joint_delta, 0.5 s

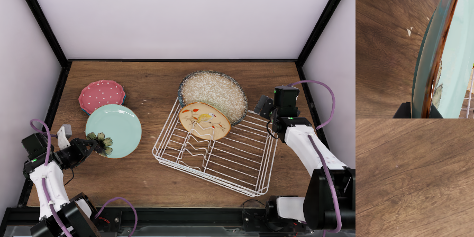R joints 0 73 44 -13 12 23, 365 -340 158, 72 -22 -66, -40 -90 -15, 88. L joints 37 52 27 -39 54 -6, 226 305 136, 69 -49 -53, 14 -63 76, 7. Camera -178 7 935, 54 1 -84, 0 -100 -1

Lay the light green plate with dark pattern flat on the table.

L669637469473586604493
